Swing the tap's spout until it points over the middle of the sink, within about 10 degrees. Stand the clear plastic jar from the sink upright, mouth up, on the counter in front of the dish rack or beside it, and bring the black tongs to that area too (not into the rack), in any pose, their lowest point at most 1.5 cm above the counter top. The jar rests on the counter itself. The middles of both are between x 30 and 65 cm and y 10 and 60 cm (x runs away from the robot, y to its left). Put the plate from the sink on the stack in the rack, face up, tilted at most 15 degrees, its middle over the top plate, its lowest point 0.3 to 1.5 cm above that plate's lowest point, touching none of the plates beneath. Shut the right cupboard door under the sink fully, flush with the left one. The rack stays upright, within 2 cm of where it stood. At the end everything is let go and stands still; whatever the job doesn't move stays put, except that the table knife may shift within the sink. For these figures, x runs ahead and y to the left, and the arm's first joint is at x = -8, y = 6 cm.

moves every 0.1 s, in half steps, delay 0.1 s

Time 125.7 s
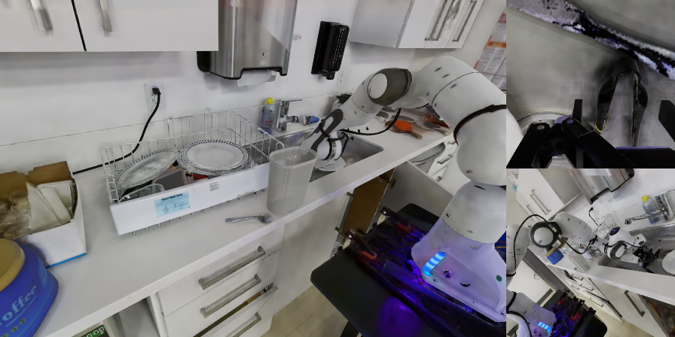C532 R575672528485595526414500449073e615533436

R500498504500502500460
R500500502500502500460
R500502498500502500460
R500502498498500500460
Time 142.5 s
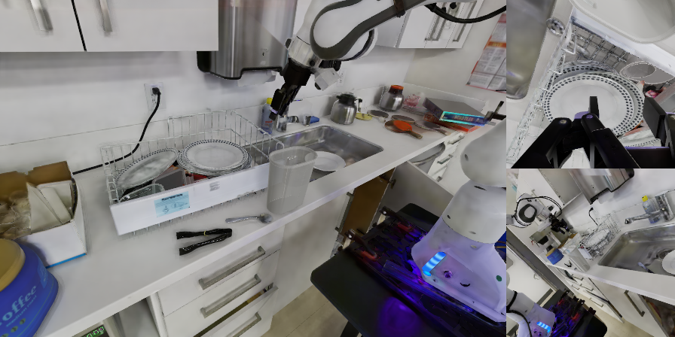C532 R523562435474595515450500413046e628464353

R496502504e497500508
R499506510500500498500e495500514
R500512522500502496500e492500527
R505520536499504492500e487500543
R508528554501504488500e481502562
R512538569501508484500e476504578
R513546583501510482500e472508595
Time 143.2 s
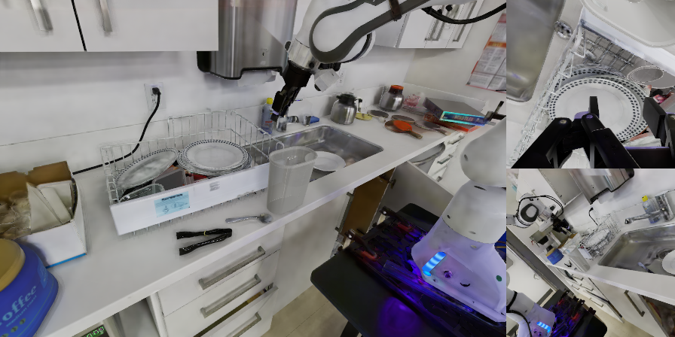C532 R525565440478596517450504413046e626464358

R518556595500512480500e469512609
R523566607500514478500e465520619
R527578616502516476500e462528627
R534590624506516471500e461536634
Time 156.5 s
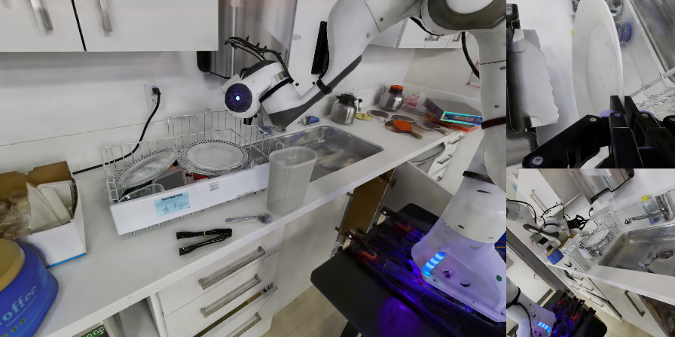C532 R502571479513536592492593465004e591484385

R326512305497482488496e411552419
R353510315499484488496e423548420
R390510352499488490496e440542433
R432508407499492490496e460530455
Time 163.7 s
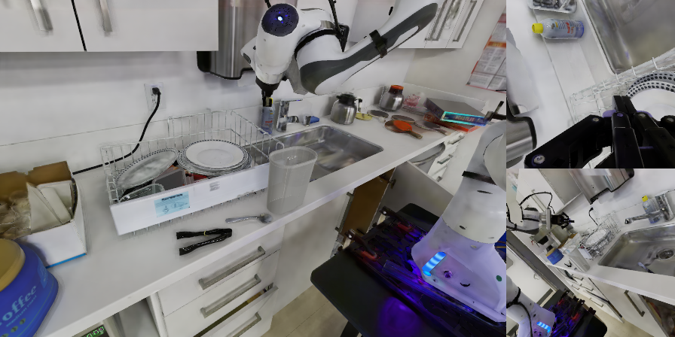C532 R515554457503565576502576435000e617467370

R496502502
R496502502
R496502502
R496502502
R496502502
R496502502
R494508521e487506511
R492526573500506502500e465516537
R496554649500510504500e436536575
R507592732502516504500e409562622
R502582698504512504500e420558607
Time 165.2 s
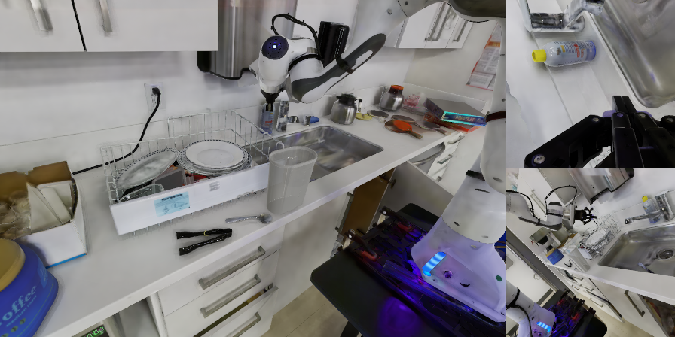C532 R527576505511567574492575434000e605480394

R583638710508510501500e471620633
R596636695508510501500e484622626
R578614652506506500500e490604599
R536570595506502502500e489574561
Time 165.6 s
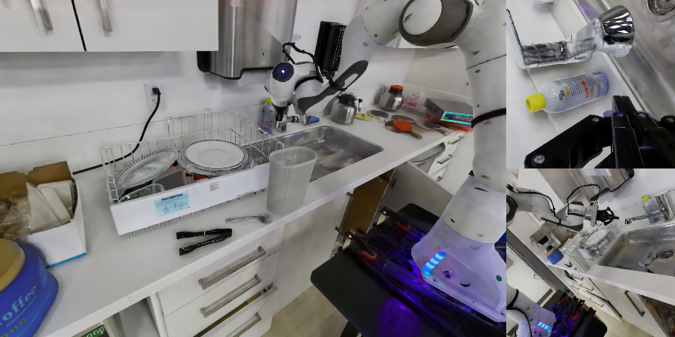C532 R542594529516566573488575435000e603491409

R494528549508500501500
R472498520510498499500
R473488510508498499500
R481490508508498497500
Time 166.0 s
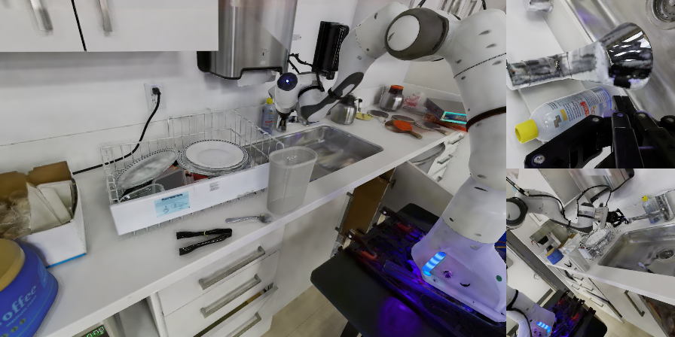C532 R546601537515567573486574435000e603499416

R491494509508500497500
R497498508506500498500
R498502506
R500502504
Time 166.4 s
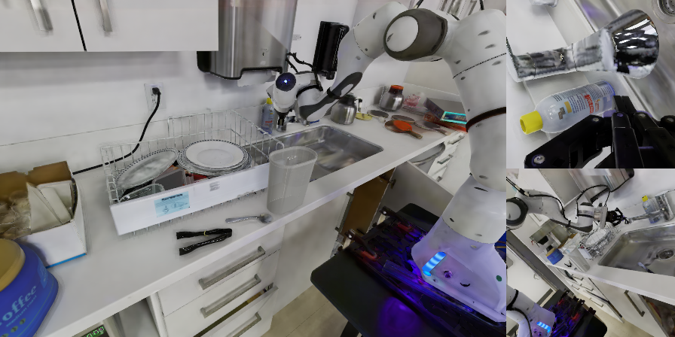C532 R544600538515565575487576436000e602499416

hold
hold
hold
hold
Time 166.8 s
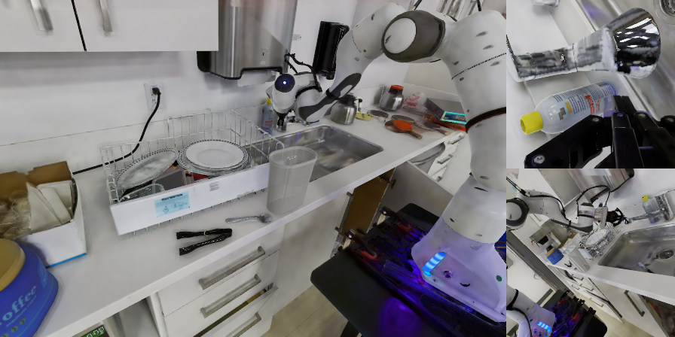C532 R544600538515564575487577437000e601500416

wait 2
R516502499
R532506499
R550508498498504500500
R562510495494506500500
R571508490490508503500
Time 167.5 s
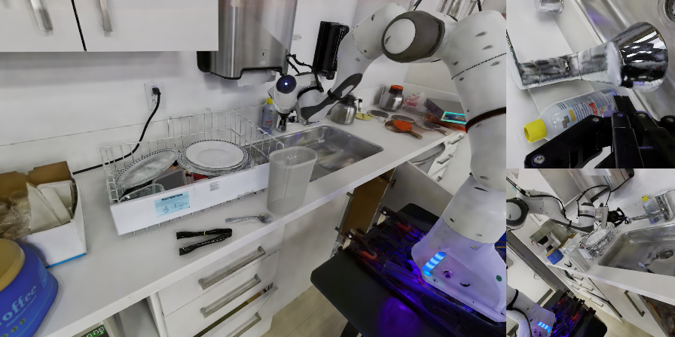C532 R548601540517563576487577438000e602500416

R579504486486512505500
R587502483485514507500
R593502480483516507500
R595500484480516506500
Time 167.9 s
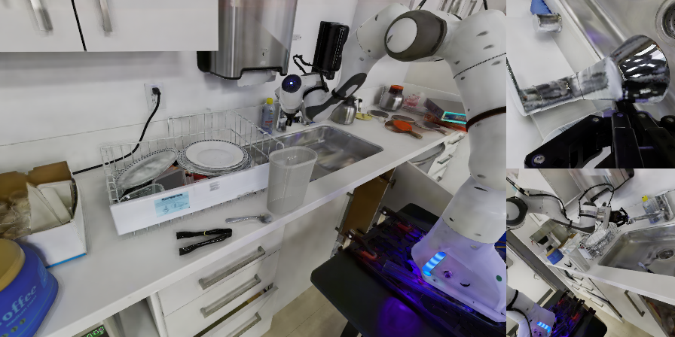C532 R557602542521565573482576438000e604499417

R595498488480516506500
R592496491480514506500
R590496493480514506500
R580496494482512503500
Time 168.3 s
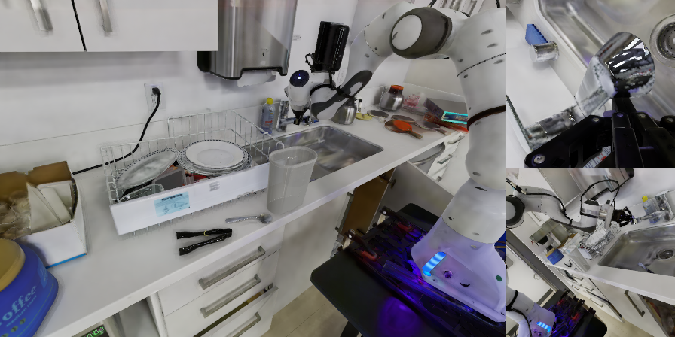C532 R570602544526570566473571435000e609497418

R574496494482512503500
R566498495484510503500
R564500497484510503500
R550500494486508501500
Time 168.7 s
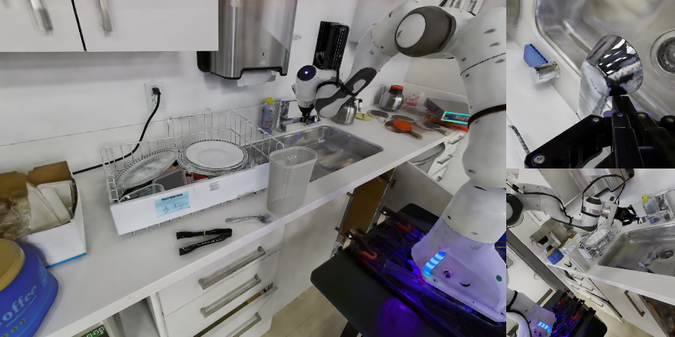C532 R578601546528574561467568434000e613497419

R537502489488506501500
R519480464490504499500
R507458441490502499500
R518422422492500499500
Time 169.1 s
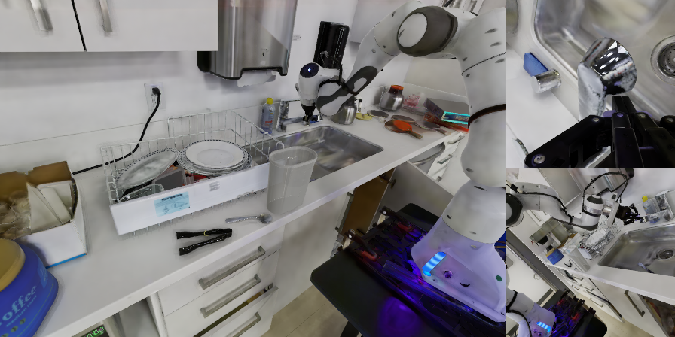C532 R580601547529575560465566434000e614496419

R529390409492498501500
R541382408492498501500
R547388410492498499500
R538426425490498499500
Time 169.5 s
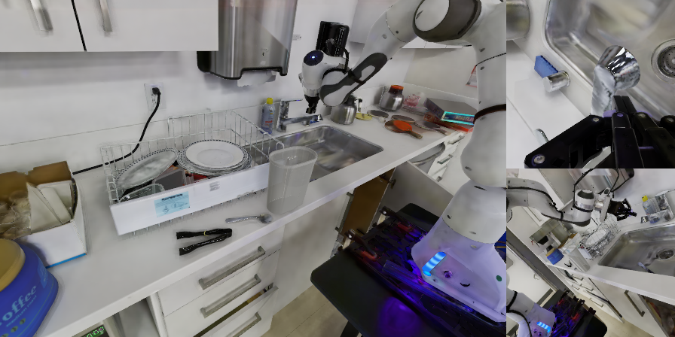C532 R582587541530574560465567435000e617487412

R527464438490498499500
R516492453490498501500
R509506463490496501500
R506506471492496501500
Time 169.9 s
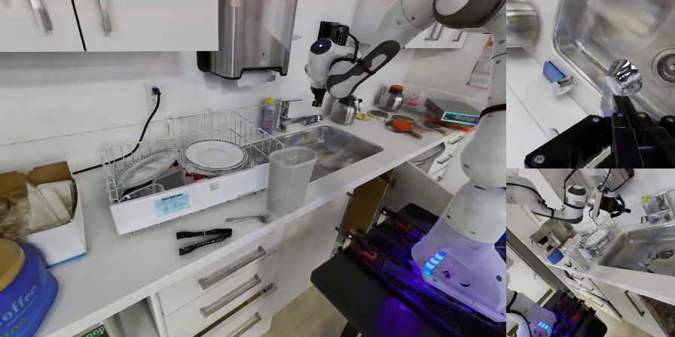C532 R585580535531575559465567434000e620481405

R506502475492496501500
R504496480494498502500
R503492486
R501494492
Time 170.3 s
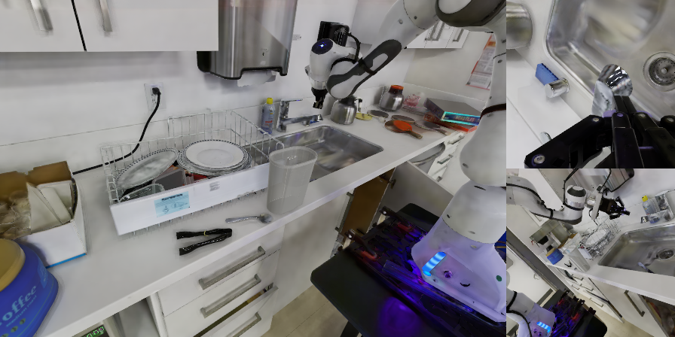C532 R586581533530577557465564432000e621480405

R500498496
hold
R498504502
R496504504
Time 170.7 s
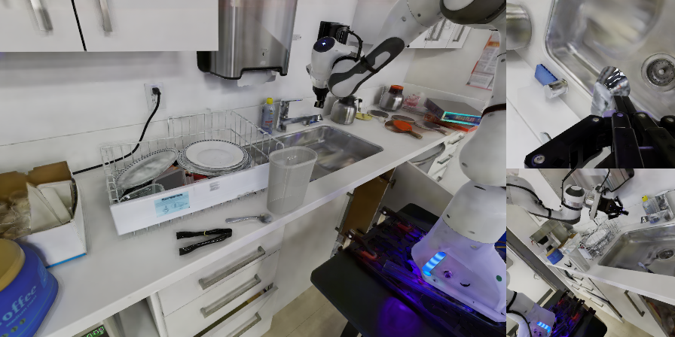C532 R587580531530577556465564431000e621479403

R496502506
R496502506
R496502506
R496502506
R498502506
R498502506
R498502506
R498502504
R498502504
R510508505500502500500e500504506
R547524510496512504500e509506513
R601546514489524509500e522512522
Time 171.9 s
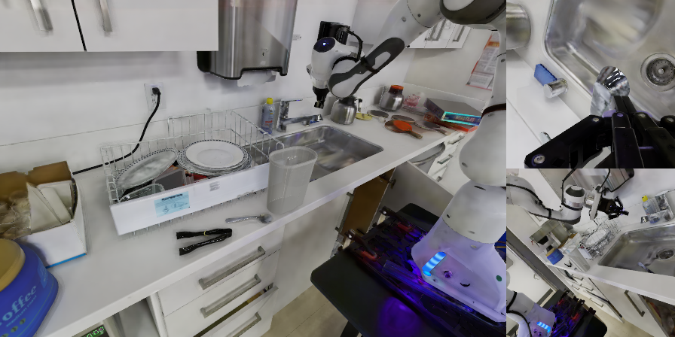C532 R587581532529577556464563431000e622479404

R664572513483540515500e539516533
R721596508478554522500e556522542
R764614493476566530500e572526546
R694586490484548523500e555520532
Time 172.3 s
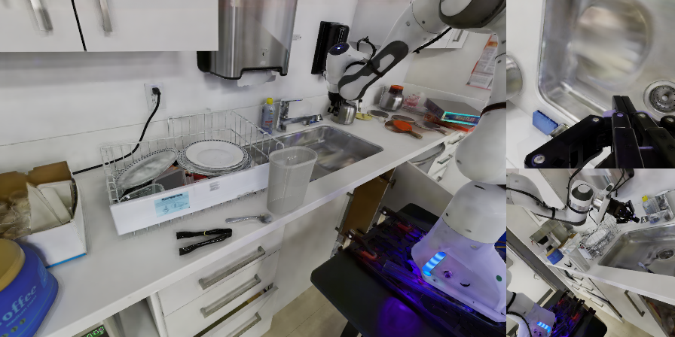C532 R612591533534585541444553437000e627482408

R710592471484554525500e565522531
R734602443484568531500e576524526
R784620411483584537500e596528524
R717590426490562527500e576522516
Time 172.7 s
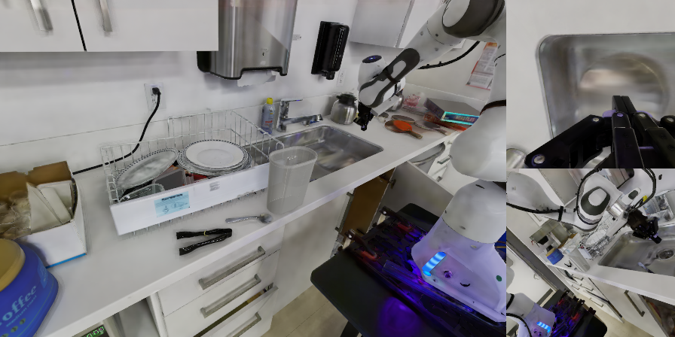C532 R650606529530593522418537457000e639486414

R729594407492568529500e587526511
R731598377495580533500e595528504
R663572403496560524500e568518501
R689578376498566524500e582522493
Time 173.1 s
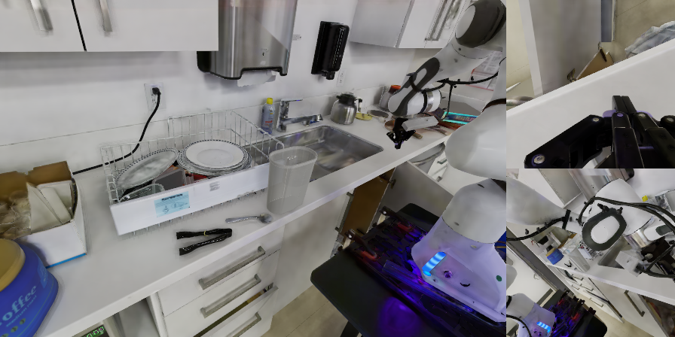C532 R690621514521598507403521492000e653490416

R695582352500576526500e589526487
R710590319502588528500e601528478
R651566361503562518500e575520480
R635562359503560514500e572520476
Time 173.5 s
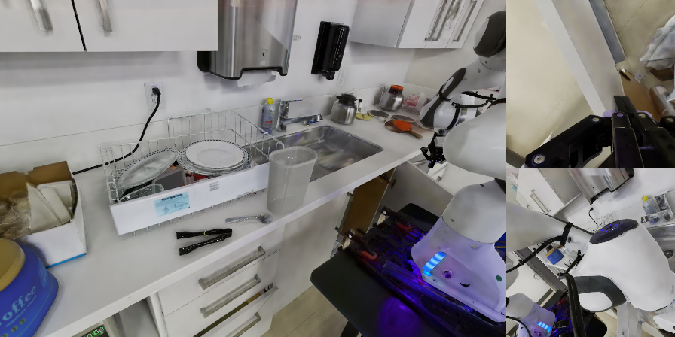C532 R723633492509600502406508532000e667494414

R609556363503558514500e562518475
R599554360505560514500e556518473
R584546371503550512500e550514474
R555534405503534508500e534510479
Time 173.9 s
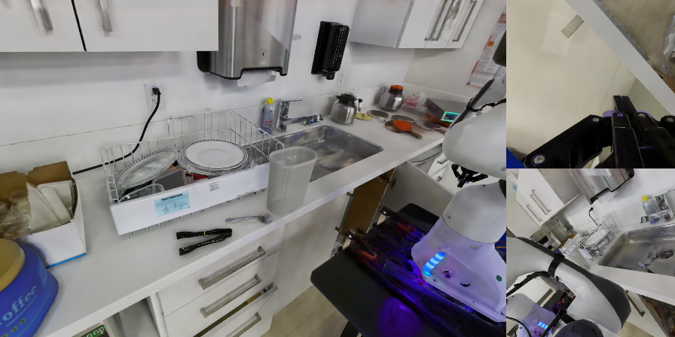C532 R744642470503600502421501561000e678498410

R518518452500518504500e515504489
R491506489500506502500
R478500506
R477500508
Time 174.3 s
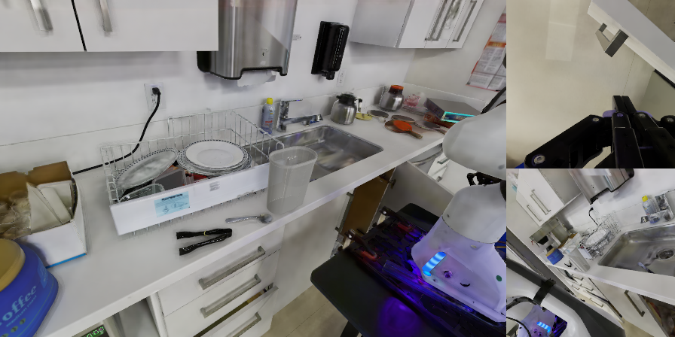C532 R751645460501600503428499569000e683500407

R480500504
R482500501
R484498499
R488498499
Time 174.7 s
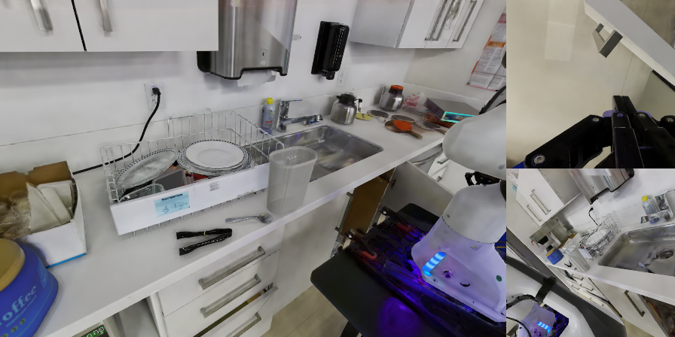C532 R750645461501600503428499569000e683500408

R492496499
R496494498
R498494496
R500492498
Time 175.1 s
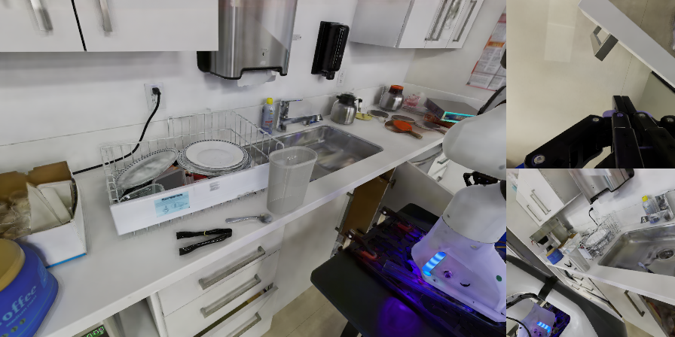C532 R749646461501600503428499569000e682499408

R500494498
R500496498
hold
hold
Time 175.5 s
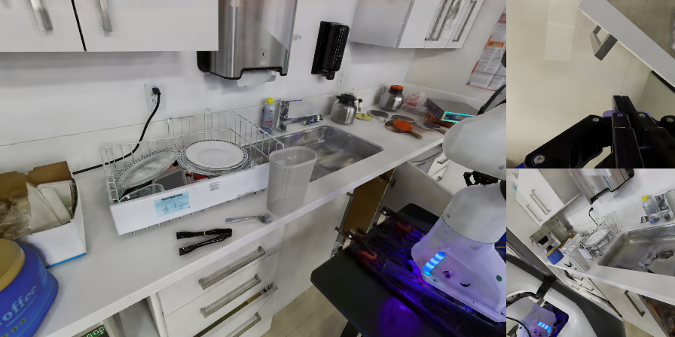C532 R748645461501600503428498569000e682499408

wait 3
R498530498498502500500
R496560496
R496566496
R486568499498502498500
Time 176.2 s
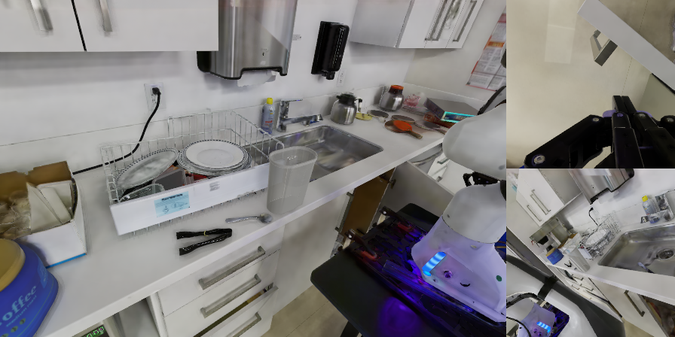C532 R747647460500600502428499570000e682500408

R474562502
R470544504
R468530507
R472518504
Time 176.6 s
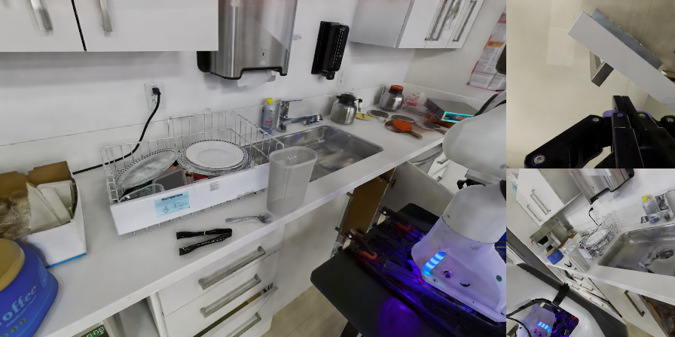C532 R744654459501600501429500570000e683503410

R476510504
R474508504
R472506506504498502500
R465504511508494503500
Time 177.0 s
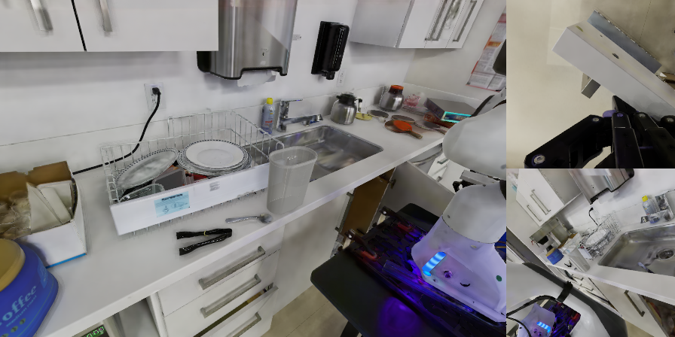C532 R740656459501600501429500570000e682503411

R457504514510490505500
R441504519517482509500
R430504524519474511500
R418504529523468512500
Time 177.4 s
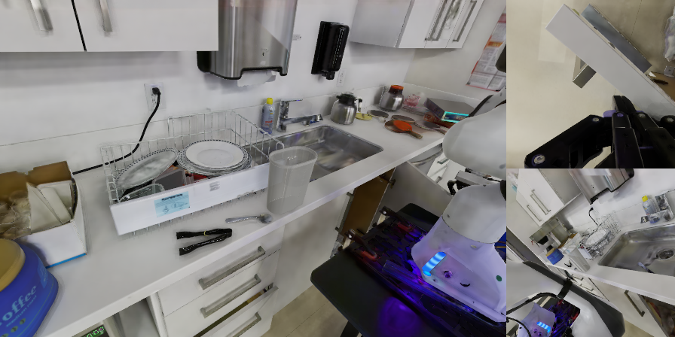C532 R734657461499600506426495567000e683502410

R410504533525464514500
R422504530523468512500
R423504536525468512500
R425506542527466512500
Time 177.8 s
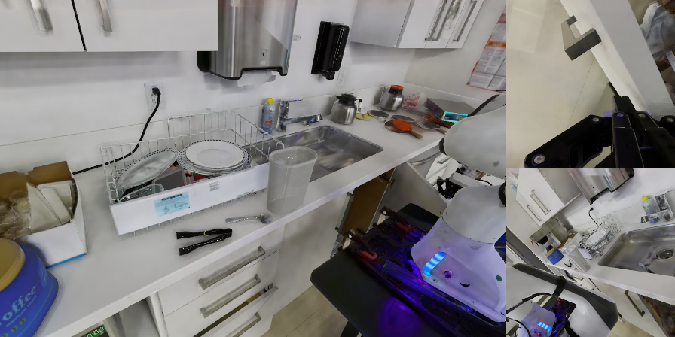C532 R721657466491598516417483554000e688501404

R441508541523472510500
R440514549525470512500
R436518557527468512500
R450518554525472510500
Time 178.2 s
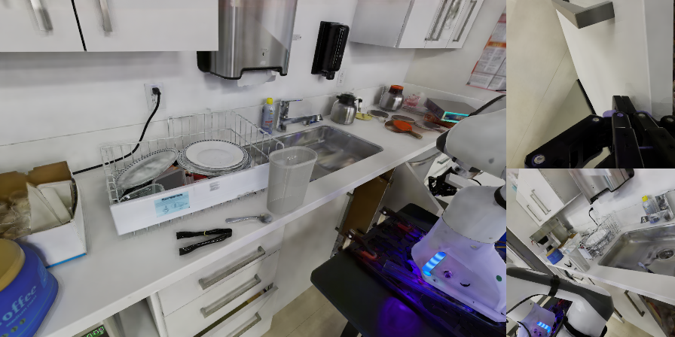C532 R711656471482595524412473538000e694503398

R449520562527470512500
R447520570531466512500
R465516565527472510500
R464518575529472514500
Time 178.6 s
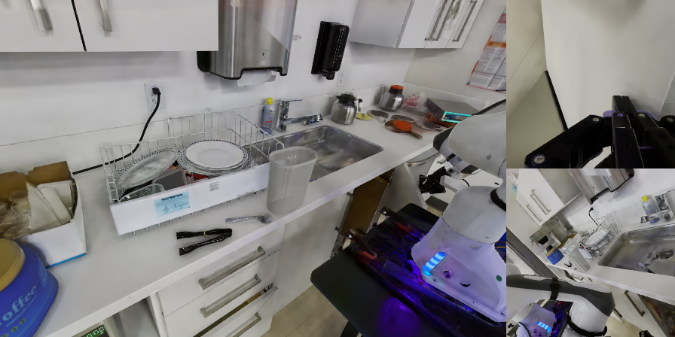C532 R701657477472591531409465521000e700508394

R463518583531468516500
R476516570525474514500
R470516577527470516500
R466518581531466516500
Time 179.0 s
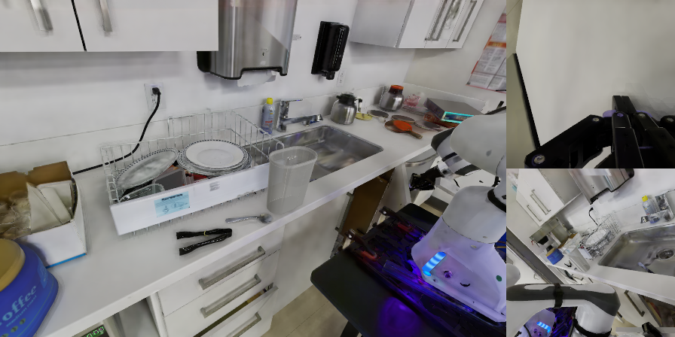C532 R694658485463585536409459504000e705516391

R461516585535460517500
R455518586538458521500
R450518582540458523500
R450520578540458523500
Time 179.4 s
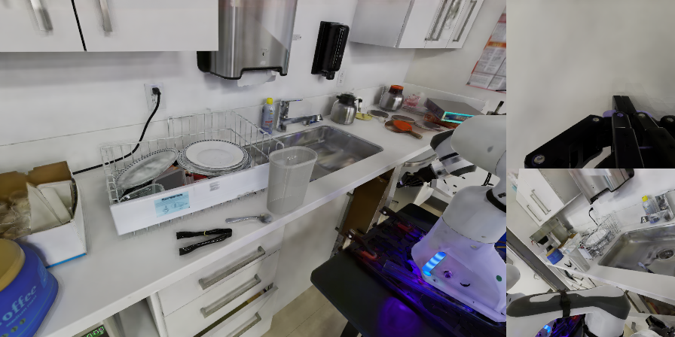C532 R686659494449577538414453481000e709526390

R454520574540460521500
R458520572538462521500
R467520563534468517500
R476520556529474514500
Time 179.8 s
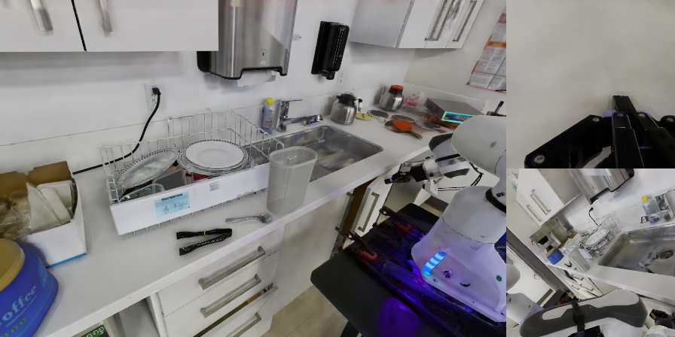C532 R677660502434565537426450456000e712539390

R488522547523482510500
R493520541517486509500
R499518532514488505500
R502516528512490505500e486534525
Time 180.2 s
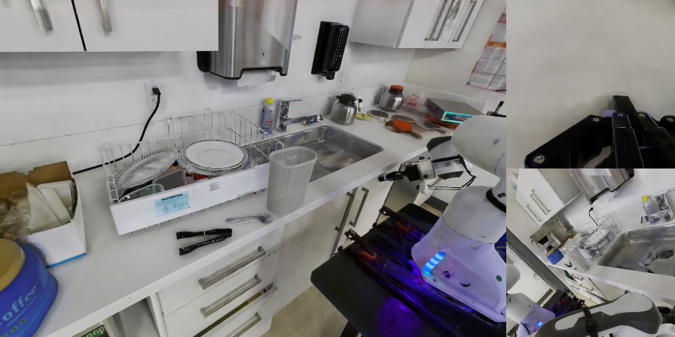C532 R672660507427558537433451444000e711548392

R504516524510492503500e486528525
R506514522508492503500
R506514520506494504500
R506514520506496504500
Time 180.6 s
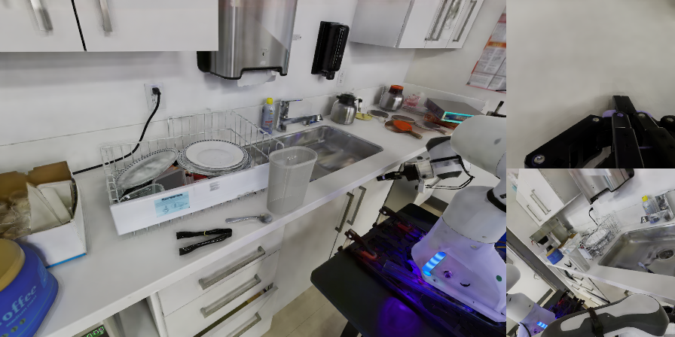C532 R671661508425556535436452440000e710549394

R506514520506500504500
R506514520506500502500
R527496510
R548478498
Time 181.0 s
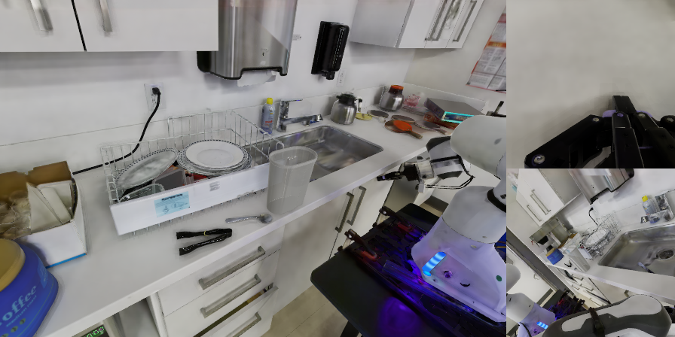C532 R671661509424555535437452439000e710549394

R570452476504502502518
R586428453502500502518
R586408425502500502540e528412429
R576398404500498500540
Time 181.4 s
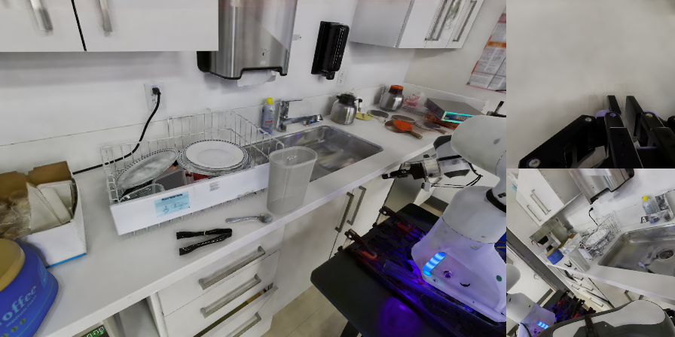C532 R679656508424554537437453439015e711547391

R556406399500498498540
R540416404498496498540
R522444428498496498540
R510468451498496498536
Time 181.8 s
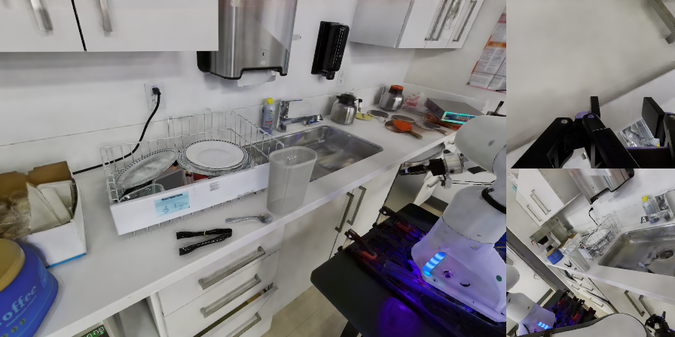C532 R688643497424553537437452439048e715536381

R502484470500498498528
R501492482500498498520
R505494486502498498512
R511494487
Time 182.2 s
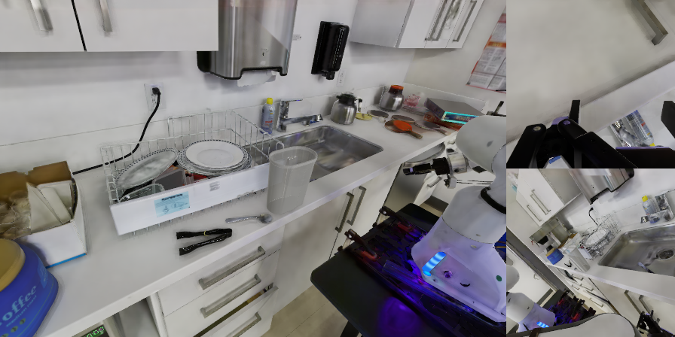C532 R687641494423553536438452438079e715533379

R513494487
R511496487
R507498489
R502502494
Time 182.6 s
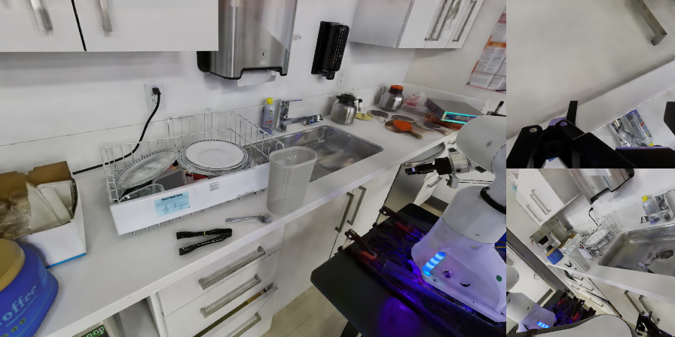C532 R689640493424554536437453438081e715531378

hold
R496502500
R498502502
hold
